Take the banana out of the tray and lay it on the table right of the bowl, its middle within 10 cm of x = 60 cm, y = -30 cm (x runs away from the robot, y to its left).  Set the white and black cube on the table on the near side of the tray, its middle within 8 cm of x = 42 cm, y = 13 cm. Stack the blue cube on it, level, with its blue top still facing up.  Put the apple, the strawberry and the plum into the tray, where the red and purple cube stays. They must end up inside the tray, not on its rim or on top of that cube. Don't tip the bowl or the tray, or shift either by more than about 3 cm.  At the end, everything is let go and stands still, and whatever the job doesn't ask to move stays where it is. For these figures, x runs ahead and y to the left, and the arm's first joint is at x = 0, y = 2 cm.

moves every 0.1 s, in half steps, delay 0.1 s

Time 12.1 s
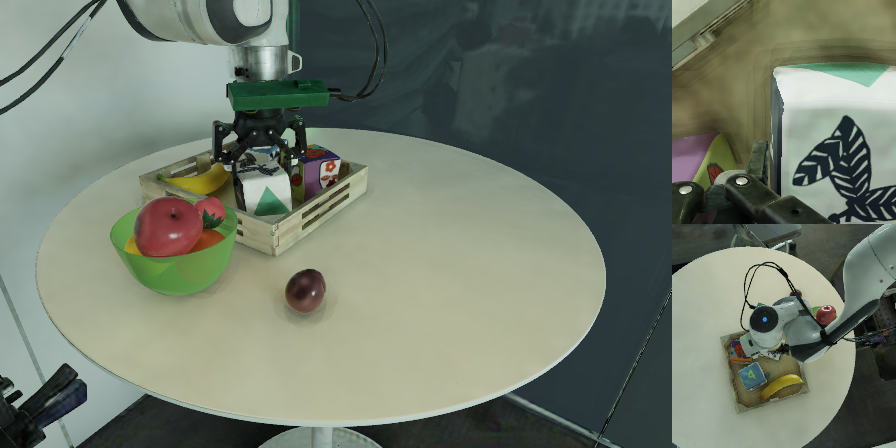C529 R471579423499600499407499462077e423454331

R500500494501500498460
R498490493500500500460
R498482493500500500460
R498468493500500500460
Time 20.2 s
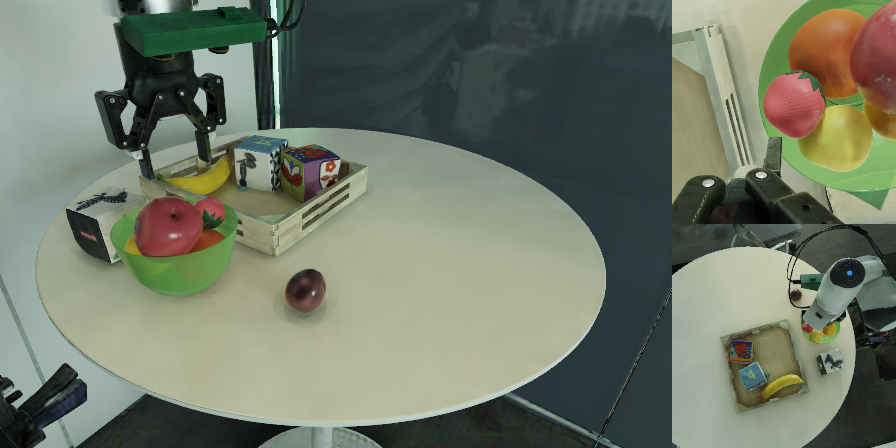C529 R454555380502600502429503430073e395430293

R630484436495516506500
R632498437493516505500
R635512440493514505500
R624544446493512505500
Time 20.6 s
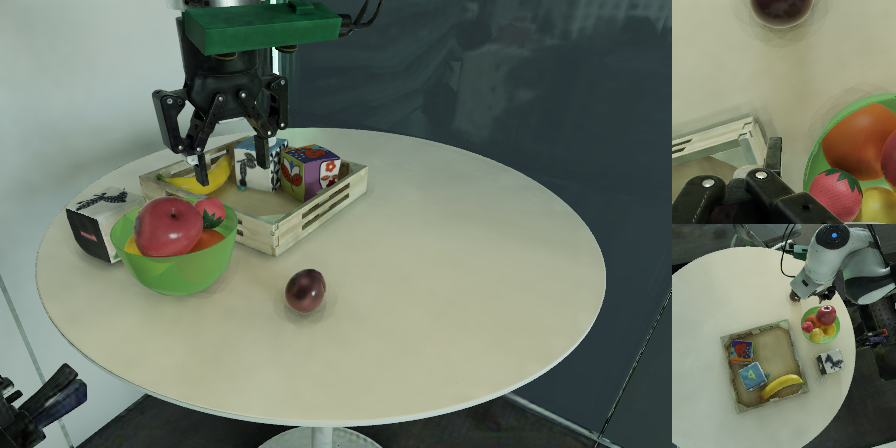C529 R476553369502600502420503441073e401431293

R614570451495512506500
R583600469496506505500
R557618486
R531608501
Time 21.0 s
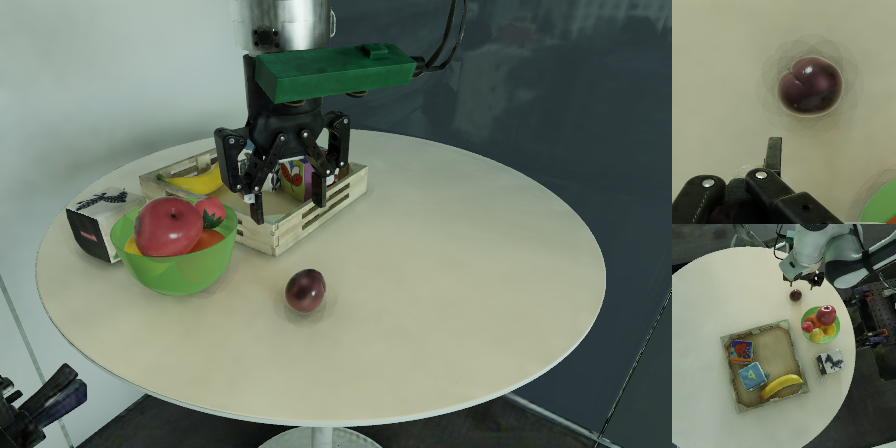C529 R489562361501600501415501447073e409433298

R518590507
R513552509
R512522508
R512502508
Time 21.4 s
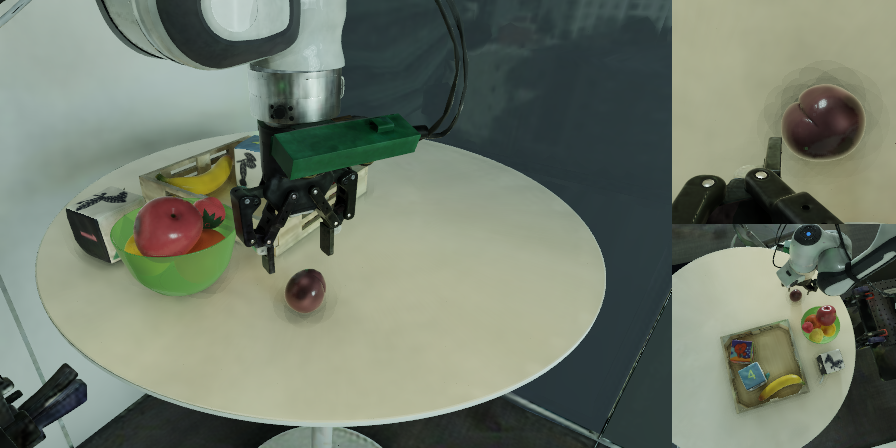C529 R491576361501600499415500447073e417437305

R509496508
R508496507
R505498504
R503498503
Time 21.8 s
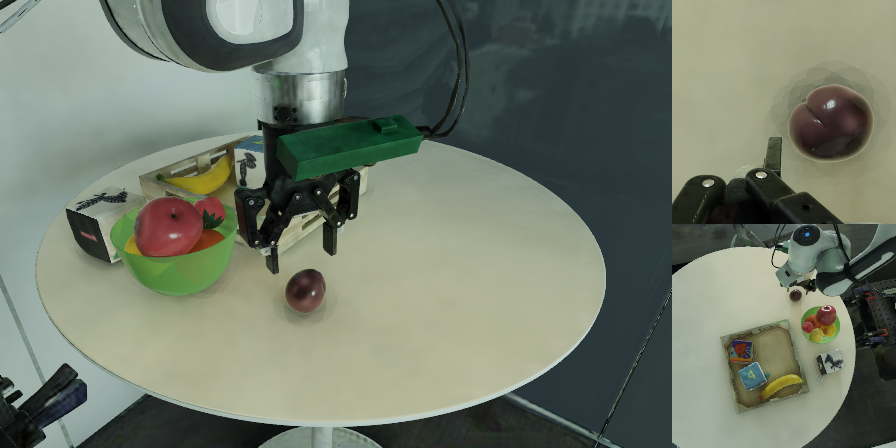C529 R492575362501600500416501446073e417438305

hold
hold
hold
R497502500
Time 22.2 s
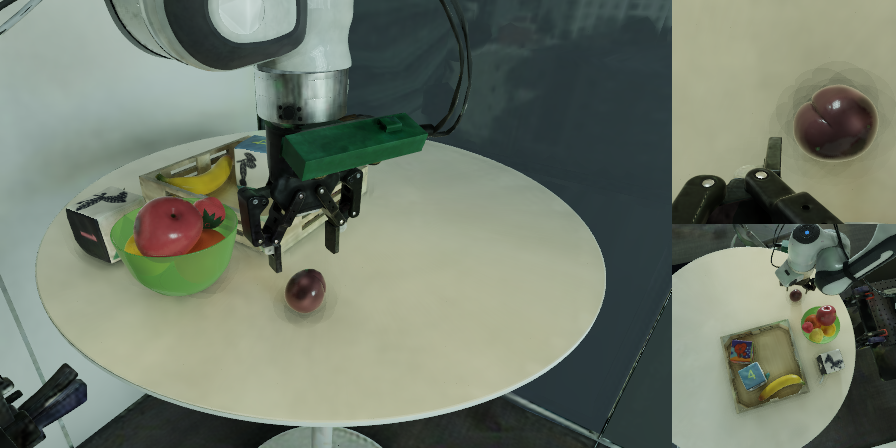C529 R492575362501600501417501445073e418438305

hold
hold
hold
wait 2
R503516497
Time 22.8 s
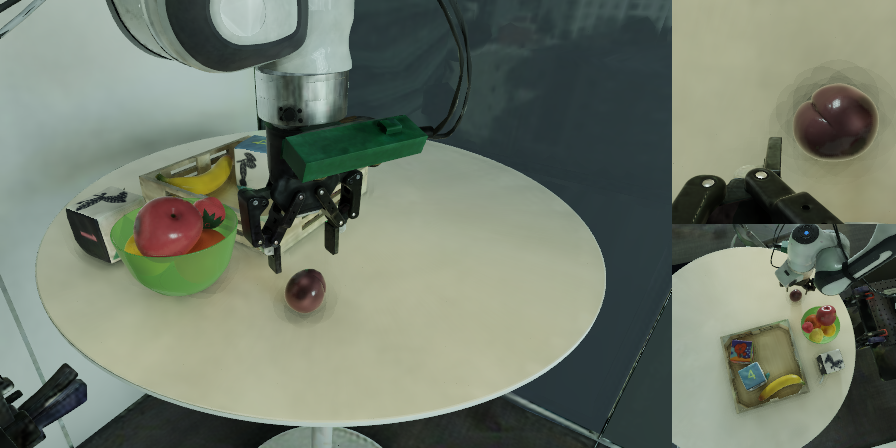C529 R492576362500600500417500445073e418438305

R507532498
R507552498
R509568502
R509566505
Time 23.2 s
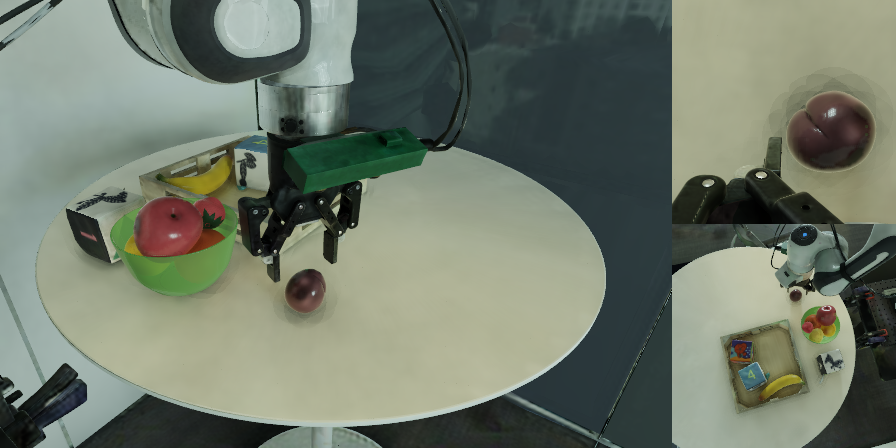C529 R492580361498600499416498445073e421440307

R510558506
R509542508
R511528509
R511514509
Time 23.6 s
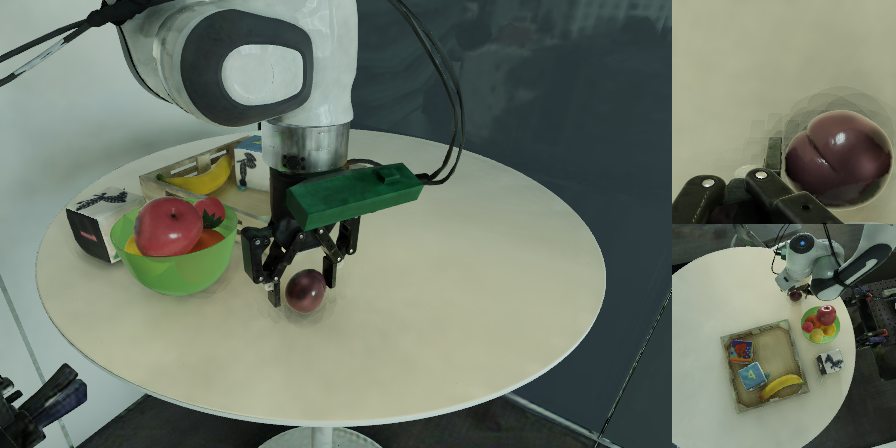C529 R492588361498600498416497445073e424442310

R510506506504500495500
R510502506504500495500
R509500505504500495500
R506502505502500494460
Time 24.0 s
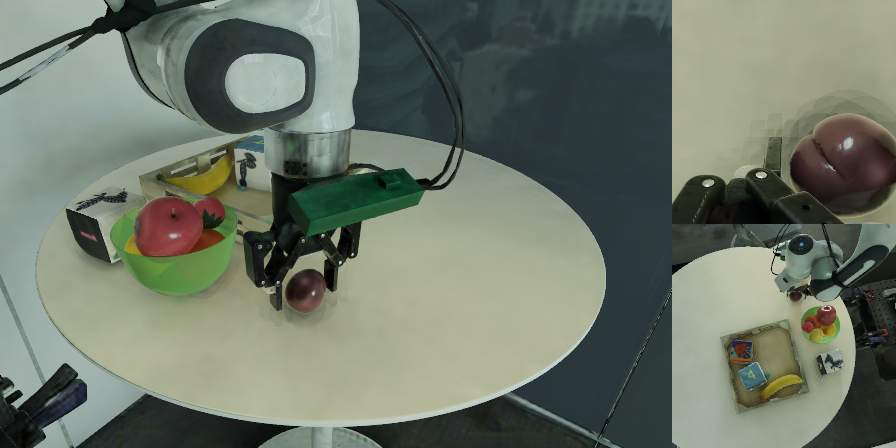C529 R492589361498600499416497445073e425443311

R506502505502500494460
R503500503501500496460
R500500500500500497460
R498494499501500498460
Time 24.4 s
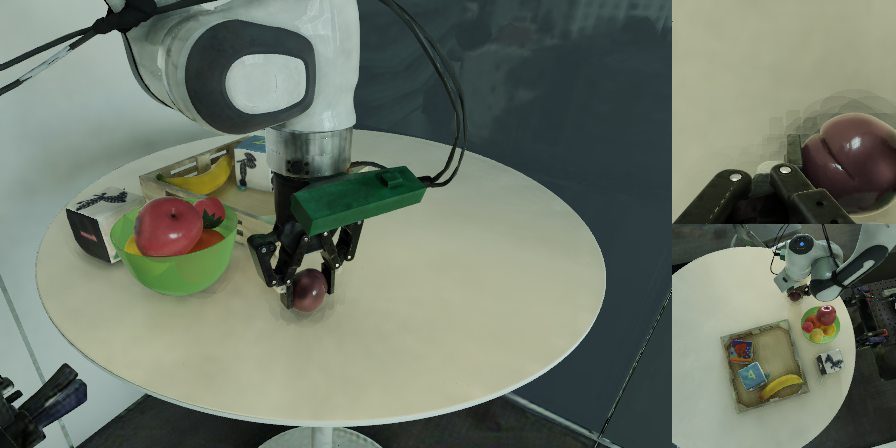C529 R493588362499600500416499445055e425443311

R498486499501500498460
R498472499501500498460
R498458499
R497446497
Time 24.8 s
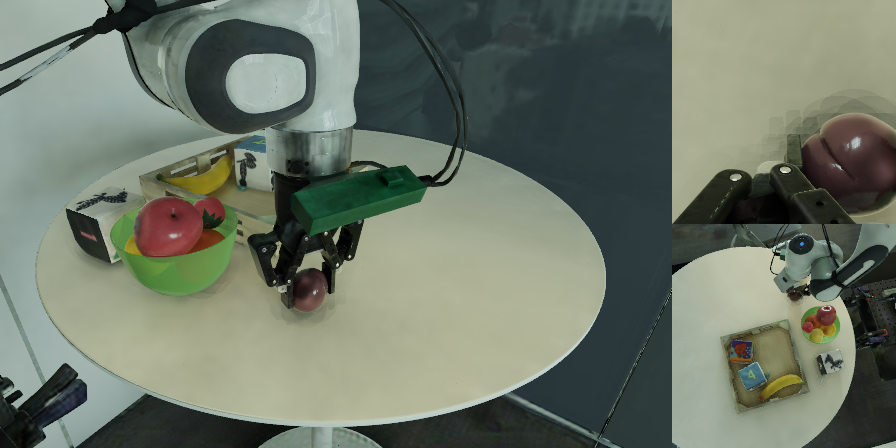C529 R494588362500600500416500445055e425443311

R494440495
R488450492
R488462489
R485474487
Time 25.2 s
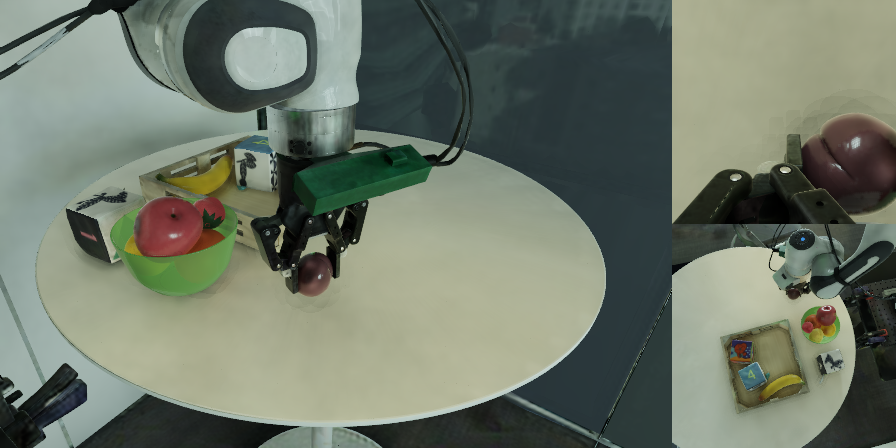C529 R495582363501600502416502445055e423441309

R485482487
R485486487
R485486487
R486486488
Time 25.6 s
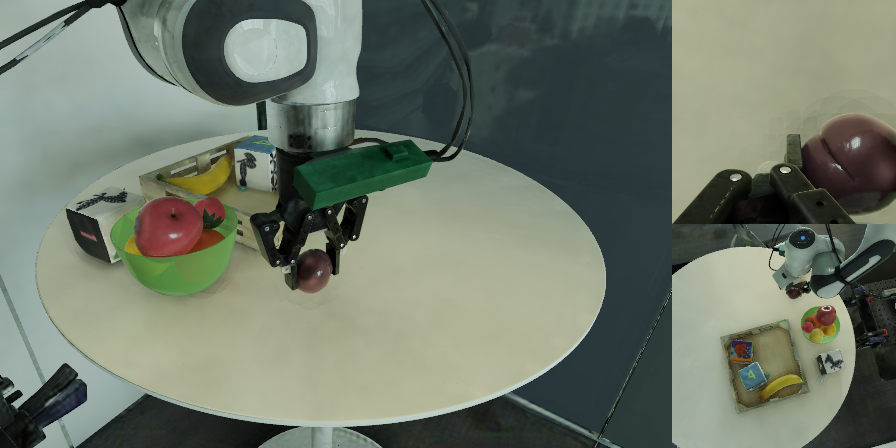C529 R494582363500600501416501445055e422440308

R489488491
R492492493
R494496495
R498500496
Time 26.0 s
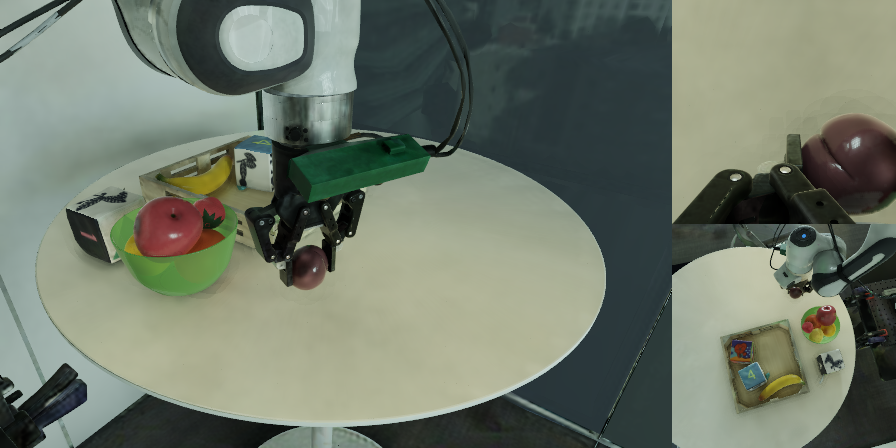C529 R493580362500600501416500445055e421440307

hold
R503504500
R504502501
R504502501
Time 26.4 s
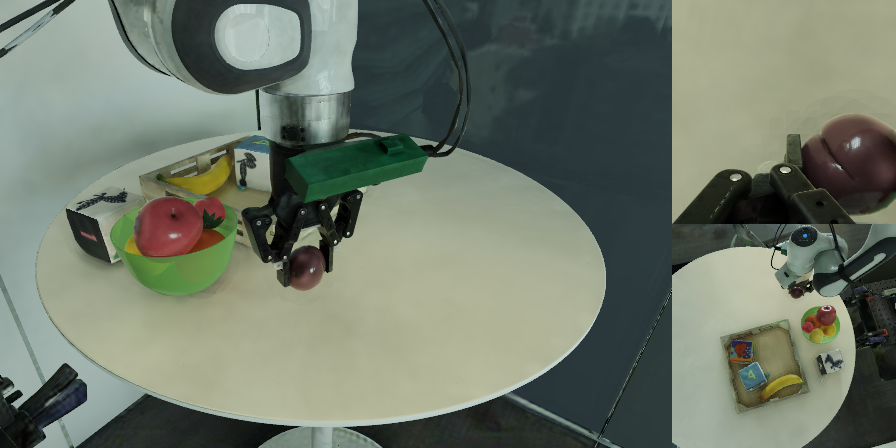C529 R492580361499600500416500445055e420439307

R504502501
R504502501
R503502503
R503502503
R503502503
R497494521498504499490
R490484542
R478468577500510500490
R467454604500516500490
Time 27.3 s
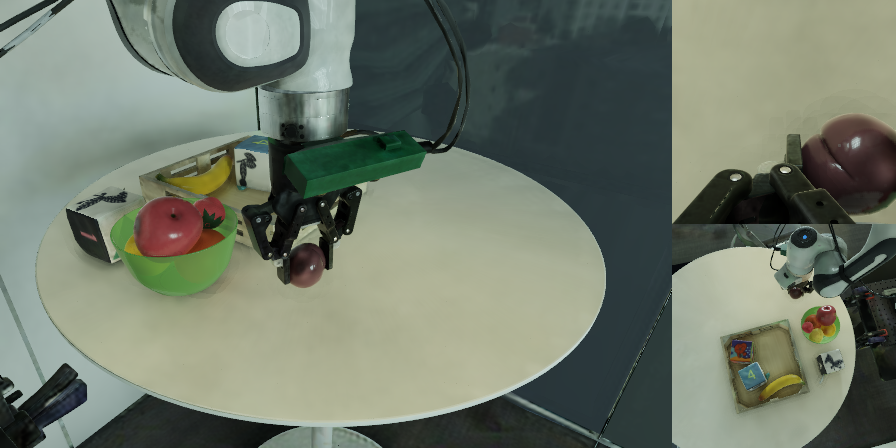C529 R492579365500600500416500446055e420439308

R460442625499518502490
R458436630499520502490
R459436632497520500490
R462438629497522500490
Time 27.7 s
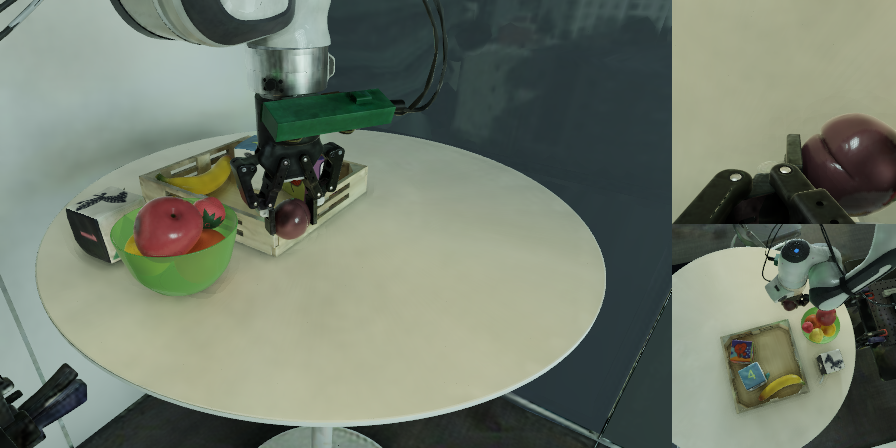C529 R485570384500600501412501453055e417439311

R462448629497522500490
R464458633497522503490
R465492634497522503490
R467524638496522502490
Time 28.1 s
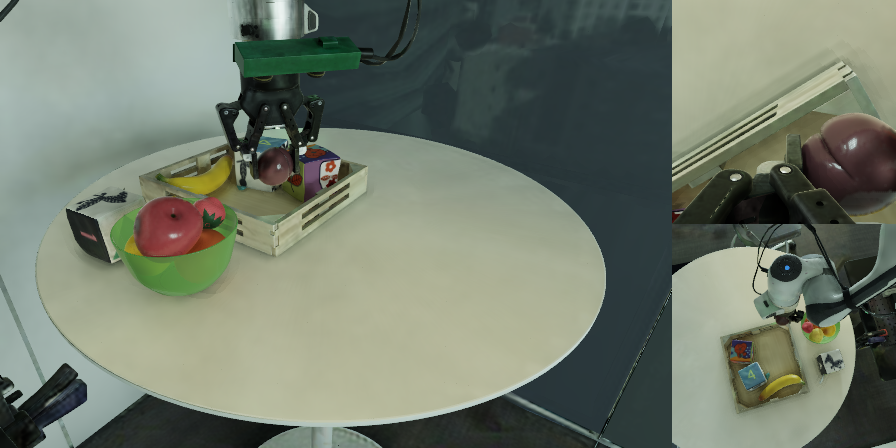C529 R478560402501600502408501461055e416441316

R478580608496518502490
R488622577496514502490
R500636545496508502490
R511632530499506502490
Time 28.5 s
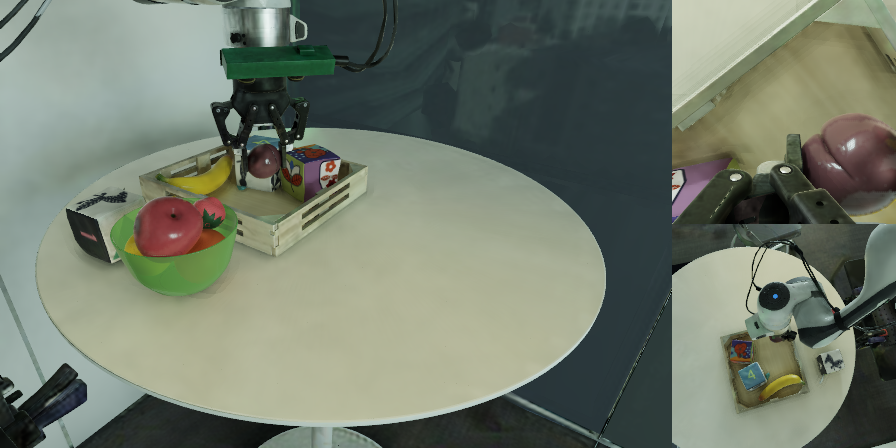C529 R474572413500600500406499467055e419447324

R513602525
R511574523
R513548522
R511532520
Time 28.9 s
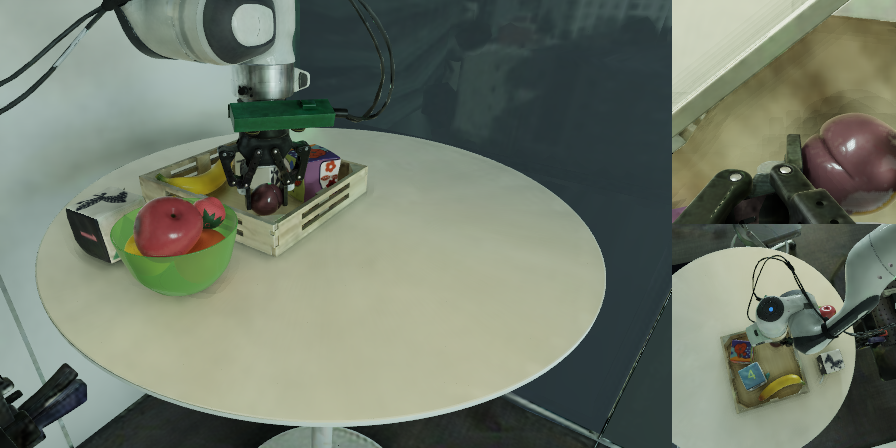C529 R474584414498600499406498467055e423453330

R510520519
R510514516
R508512515
R508512515
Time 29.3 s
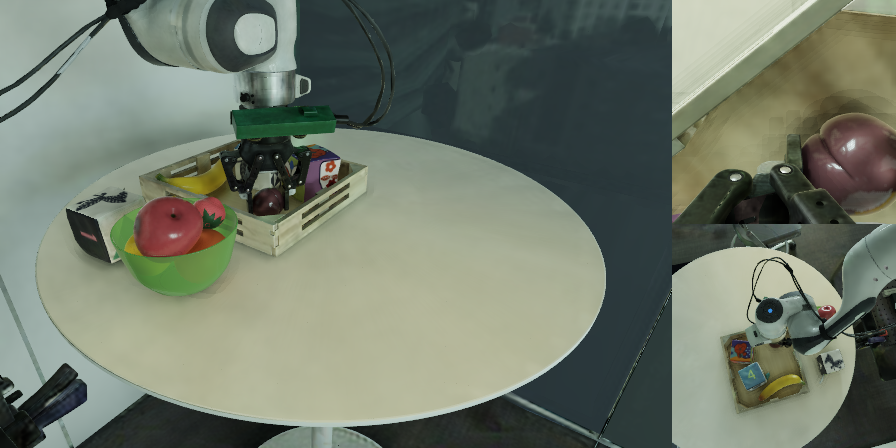C529 R474586415498600499406498467055e424454331

R505514512
R503512508
R500508506500502497522
R500502503500500497522
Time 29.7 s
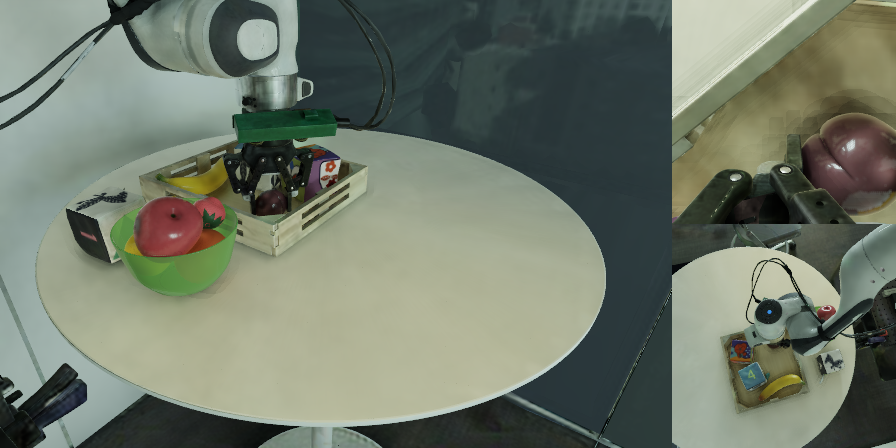C529 R475587416499600500405499469055e424455332

R499500502498500499522
R498498499500500500515
R500496497500500500505
R500496497
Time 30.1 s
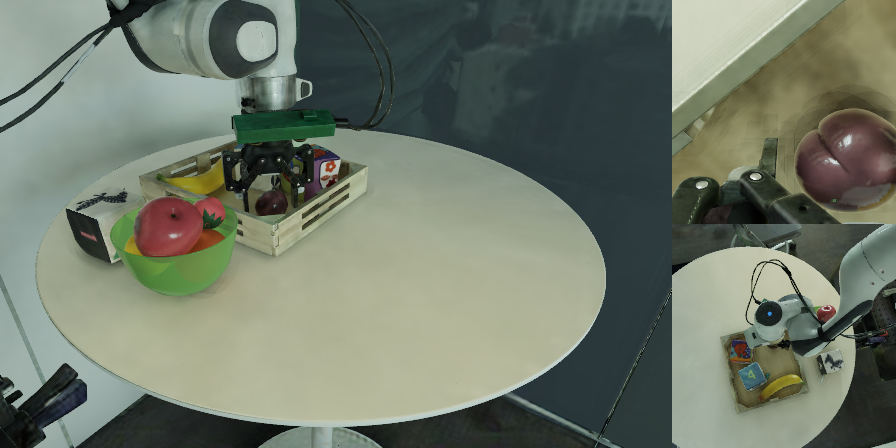C529 R475588417500600500405500469077e424456332

R500496497
R498496499
R498496499
R497496497
R497496497
R497496497
R497496497
R497496497
R497496497
R497496497
R497498497
R497498497
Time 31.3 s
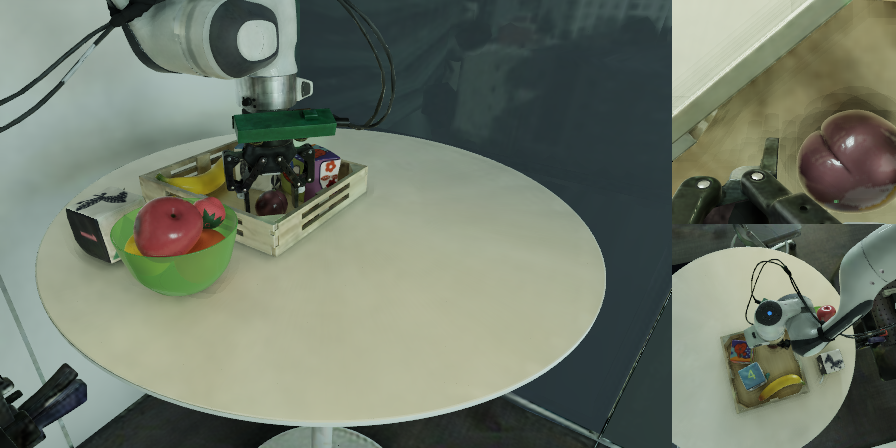C529 R476587417500600500405500469076e424455332

R497500497
R497478497
R497454497
R496414499499498502500
R493380499499494502500
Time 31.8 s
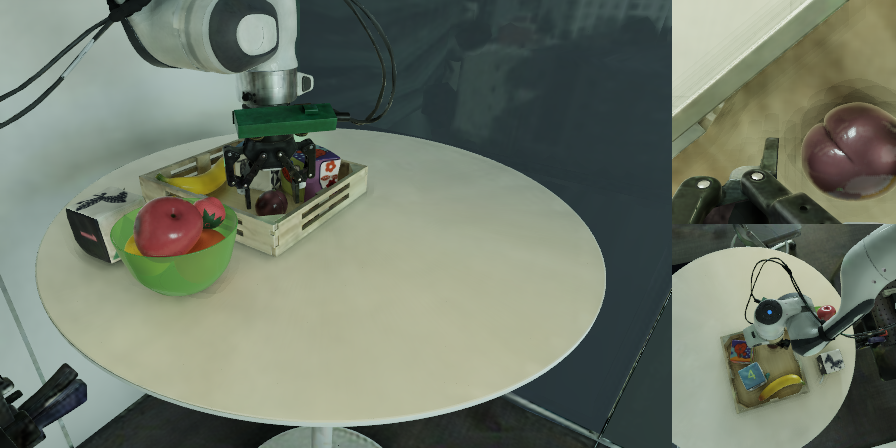C529 R476583417501600501405501469076e423453331

R486368522497478503500
R479368548497462503500
R475400577497446503500
R477436594496436502500
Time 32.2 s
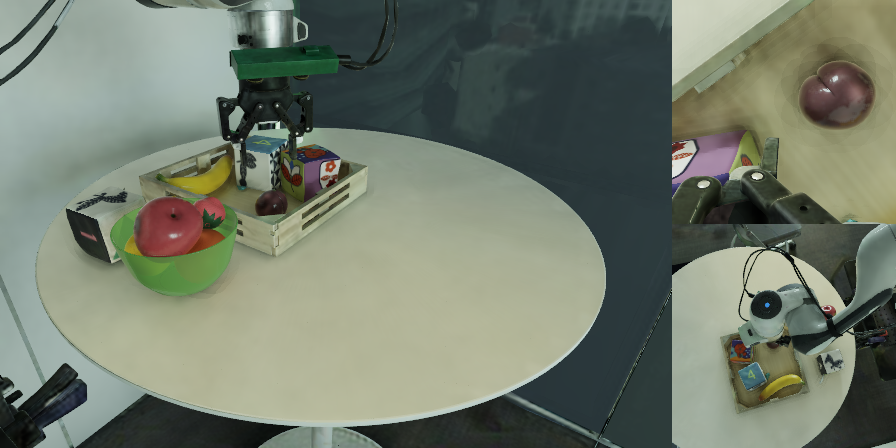C529 R474565421501600501409501459076e419449327

R481474600496430502500
R489500607494428500500
R496522611494428500500
R501534615494428500500
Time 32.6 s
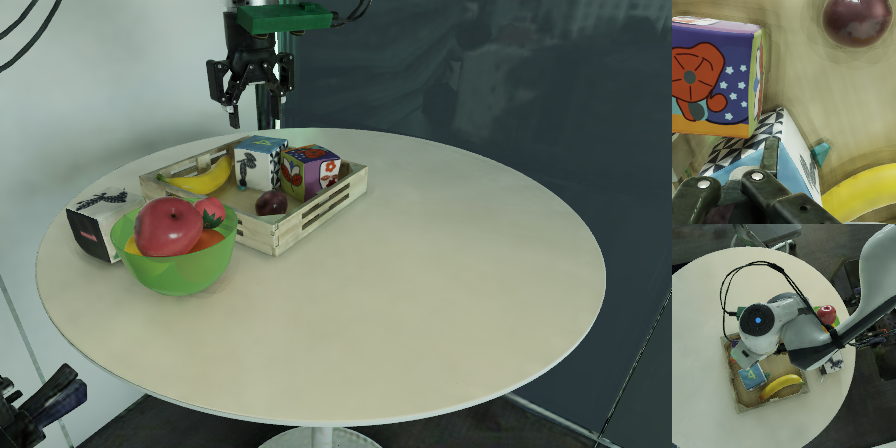C529 R467556436500600502431501428076e419452331

R503550612496432502513
R506562609497436500513
R513570583497454500511
R515574559497468500500
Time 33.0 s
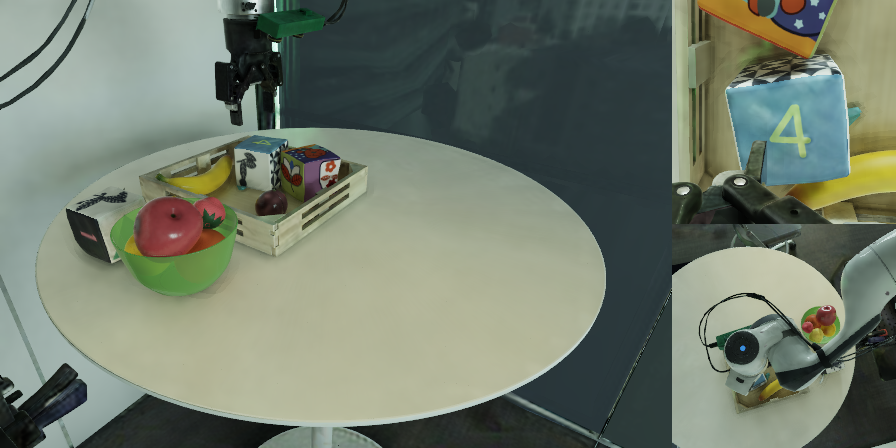C529 R465560448500600501454501411089e422461339

R519556536496482502500
R520534520497490500500
R519516514497494500500
R516506509
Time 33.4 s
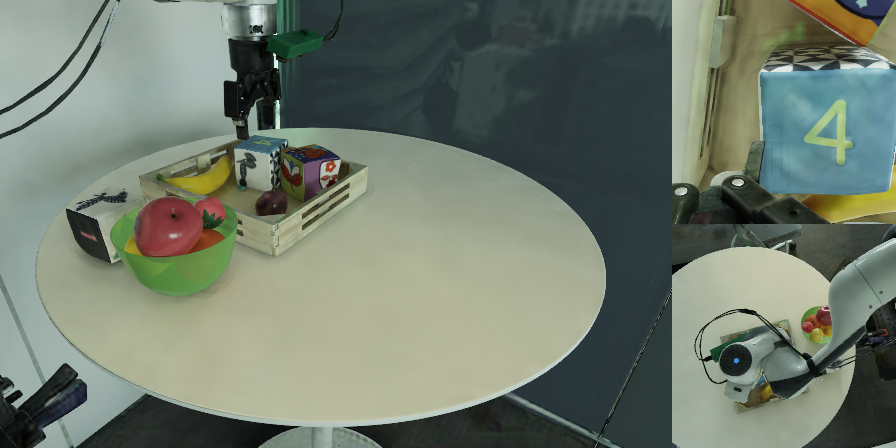C529 R465568453500600501462501407089e424469345

R515506508
R514510505
R513512506
R512510505
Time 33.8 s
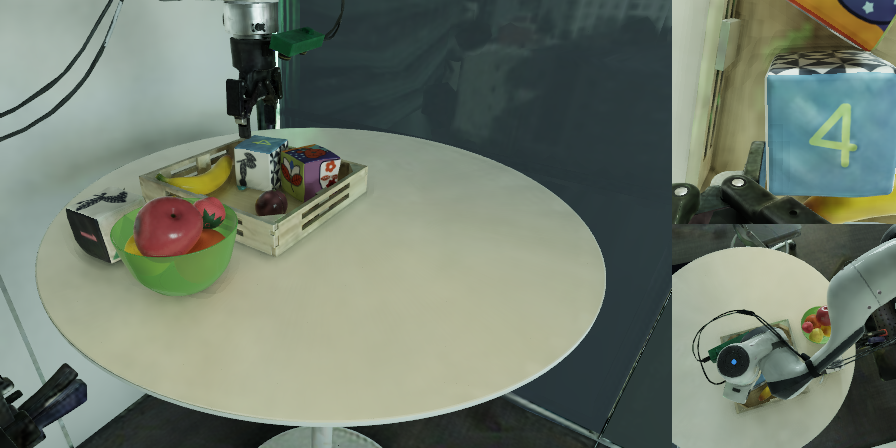C529 R466568454501600500464500407089e424470345

R507506504
R504500501
hold
R498494499
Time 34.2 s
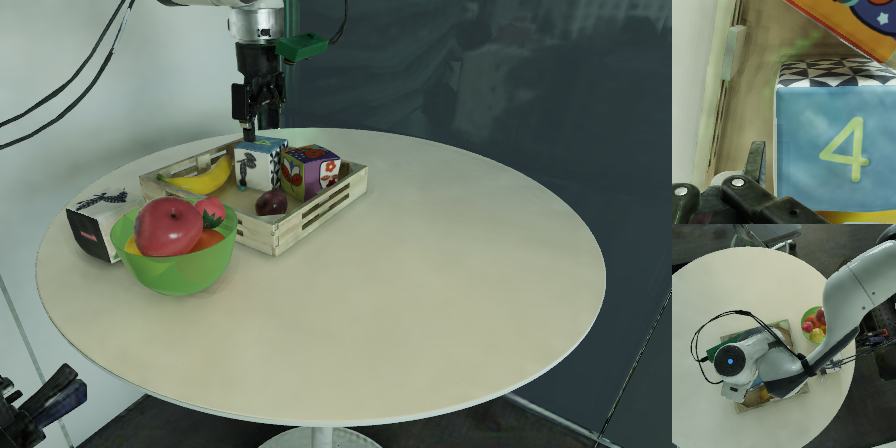C529 R467569454500600500464500407089e425472346

R496496499
R497498497
R498498496
R498500496
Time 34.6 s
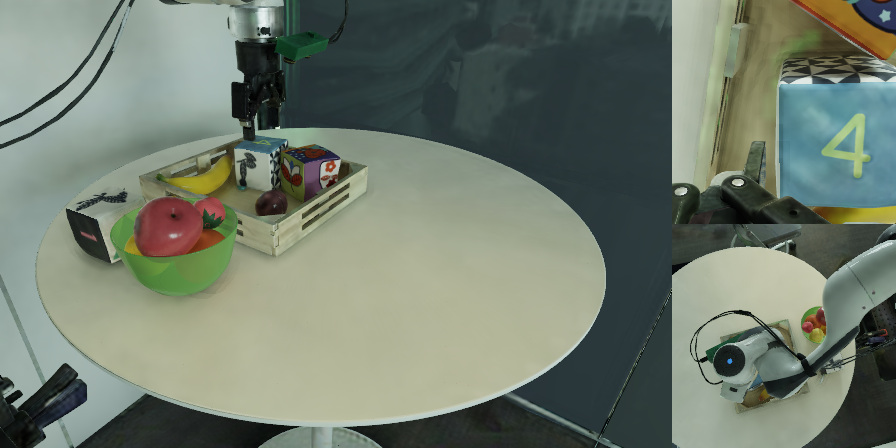C529 R467569455500600500464500407089e425473346

R498500496
R498500496
R498500496
R498520496
R500542497500498500500
R498556499
R500564503
R503556508
R506544511
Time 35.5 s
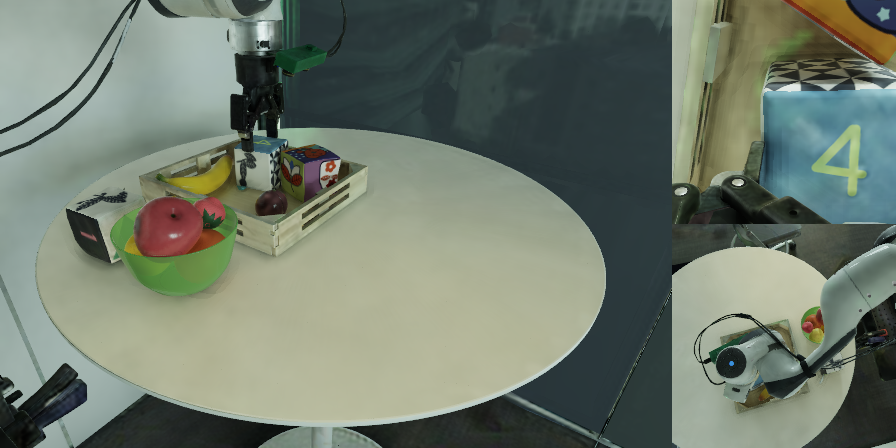C529 R466575453499600497465497406089e426474347

R506528511
R506516511505500497500
R508508512505500497500
R508506512505500497500
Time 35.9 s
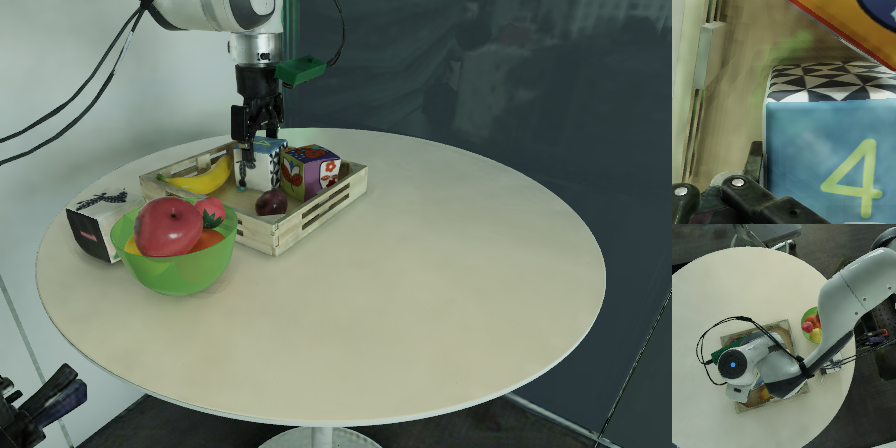C529 R466579453499600497465497406089e426476347

R506506511505500497460
R506506511505500497460
R506506508504500498460
R505506504503500500460
